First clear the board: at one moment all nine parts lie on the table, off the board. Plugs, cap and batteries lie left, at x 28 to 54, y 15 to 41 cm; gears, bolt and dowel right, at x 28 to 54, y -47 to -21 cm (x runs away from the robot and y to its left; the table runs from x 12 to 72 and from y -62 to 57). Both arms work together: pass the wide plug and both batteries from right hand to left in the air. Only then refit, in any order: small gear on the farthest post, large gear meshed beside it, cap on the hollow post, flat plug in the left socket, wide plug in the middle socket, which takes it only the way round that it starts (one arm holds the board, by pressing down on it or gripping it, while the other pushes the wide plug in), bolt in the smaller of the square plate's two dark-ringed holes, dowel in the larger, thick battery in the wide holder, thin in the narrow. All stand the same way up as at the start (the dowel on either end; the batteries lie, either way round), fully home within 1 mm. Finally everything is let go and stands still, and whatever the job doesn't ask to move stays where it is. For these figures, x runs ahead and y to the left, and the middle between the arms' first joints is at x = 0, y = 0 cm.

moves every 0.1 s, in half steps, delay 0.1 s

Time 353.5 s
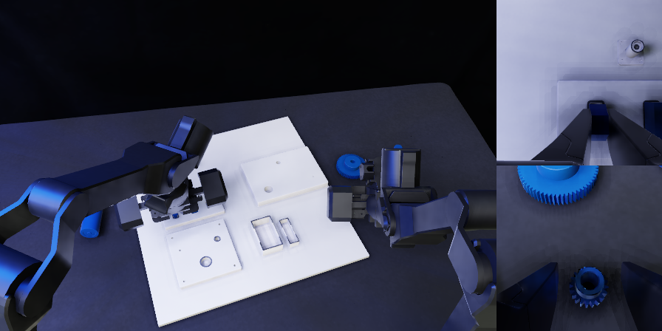C549 R559680383505572570600498495035 L466676375488591539595498532007

L502500502
L502500502
L501502504
L499502504
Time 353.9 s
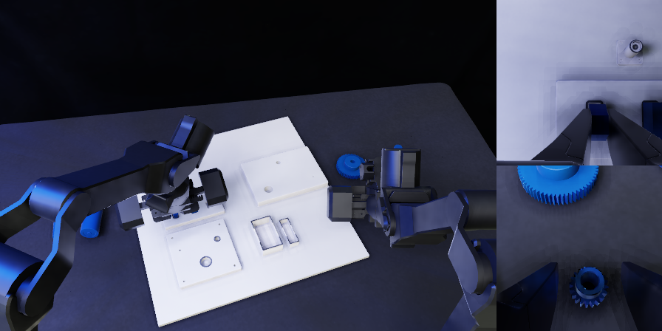C549 R559680383505572570600498495035 L466676376488591539594498533007

L496502501
L496500499
L497502497
L497502495
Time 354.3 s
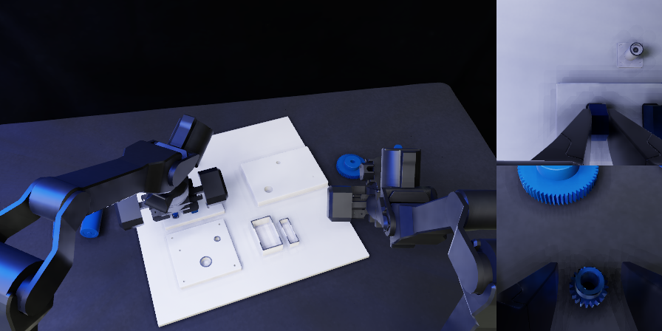C549 R559680383505572570600498495035 L466676376488591539594498533007

L499502494
L501500494
L503500497
L505502497
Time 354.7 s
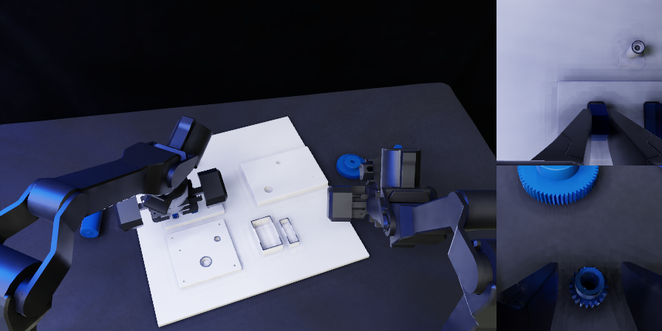C549 R559680383505572570600498495035 L466676375488591540595498533007

L506500501
L503500505
L501502504
L497502503
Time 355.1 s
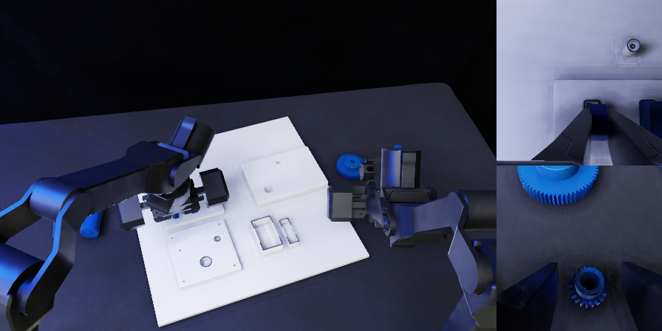C549 R559680383505572570600498495035 L467676376488591539595498532007

L495500503
L494502501
L496502499
L501504494
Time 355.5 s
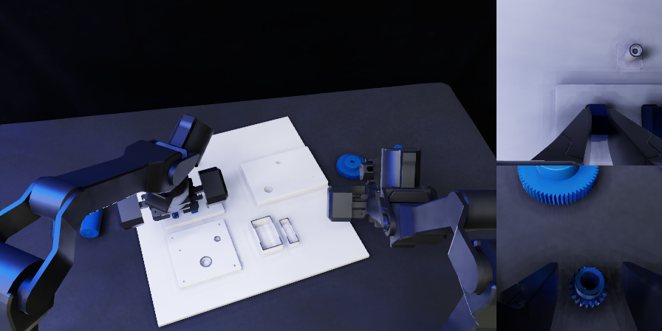C549 R559680383505572570600498495035 L466676376488591539594498533007

L501510496
L500516498
L500514498
L501512496
